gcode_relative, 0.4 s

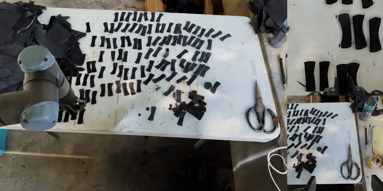R 380 -358 413, 49 0 -87, 0 -100 0, 88. L 414 274 35, -4 0 -100, 3 -100 0, 17. Camera 147 1 753, 43 3 -90, 6 -100 0

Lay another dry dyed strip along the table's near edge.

T2 G91 G1 X0.8 Y-0.4 Z-0.3 A0.1 B0.0 C-0.2 S0.0
